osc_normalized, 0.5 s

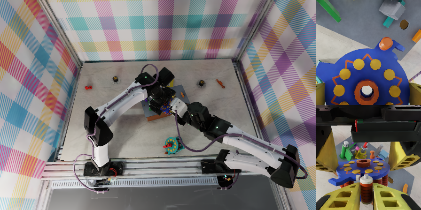R 234 -62 231, 70 56 -45, 71 -62 34, 12. L 269 -27 206, 12 -34 -93, 73 -61 32, 83. Camera -162 21 959, 49 -1 -87, -2 -100 -1

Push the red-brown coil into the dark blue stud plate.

[-0.004, 0.003, 0.001, 0.000, 0.000, 0.000, 1.00, -0.005, 0.004, -0.002, 0.011, -0.006, -0.011, 0.16]
